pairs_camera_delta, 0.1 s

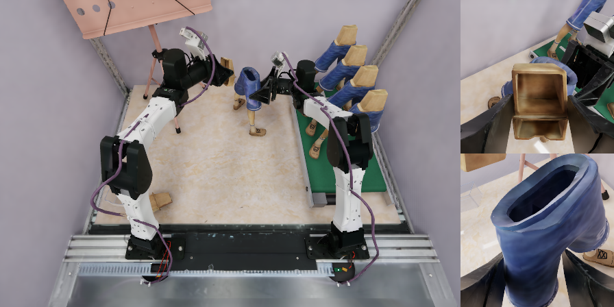R 89 -235 891, -97 -18 18, 25 -67 70, 59. L -22 -287 796, 73 -58 36, 65 43 -62, 56. Camera 860, -4 -50 -87

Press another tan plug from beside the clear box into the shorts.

R: position x=+0 y=+0 z=+0 grip=-41 | L: position x=+37 y=-42 z=-62 rotation rx=+21.5 ry=+10.6 rz=+2.0 grip=-41
